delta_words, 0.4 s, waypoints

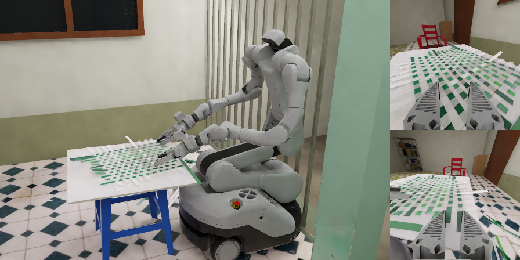R -205 818 2039, -80 45 -40, -46 -2 89, 49. L -194 816 1769, -87 49 10, 11 0 99, 91. Camera 835, 0 34 94, 100 0 0

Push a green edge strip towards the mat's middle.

R up 4 away 1 tipaway 0 close 19 L right 6 up 20 tipaway 0 close 1
